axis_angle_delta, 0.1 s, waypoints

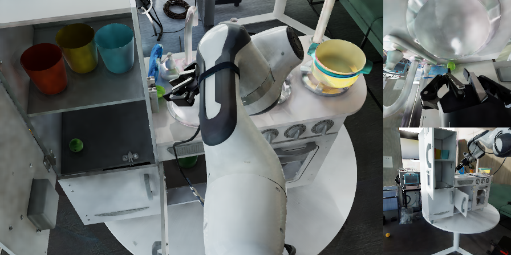R 740 -226 502, 54 54 -65, -73 68 -4, 45. Camera 151 -1 1200, 54 -25 -81, -44 -90 -1

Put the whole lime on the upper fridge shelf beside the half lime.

position: 1.0 0.2 0.5; rotation: 0.40 -0.69 0.61 3.3; gripper: 4.4
